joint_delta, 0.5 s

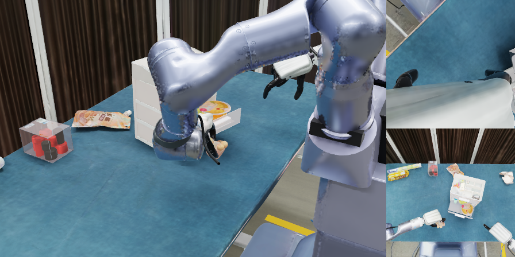R joints 13 -62 -5 -93 -115 70 -33, 246 -298 132, 12 13 -99, 65 74 17, 97, tips -6 72 137, -11 153 138, -22 84 85, -38 77 76, -54 79 68. L joints -47 -84 -6 -85 110 42 -16, 291 43 111, -34 -38 -86, 51 -84 16, 36, tips -6 90 117, 8 121 141, 18 82 84, 32 76 70, 49 80 63. Camera -134 905 700, 43 -76 -48, -87 -49 0

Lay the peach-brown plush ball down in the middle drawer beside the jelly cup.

R500500500500500500500506i500500500 L468414298478355383936491t500500500i500501500
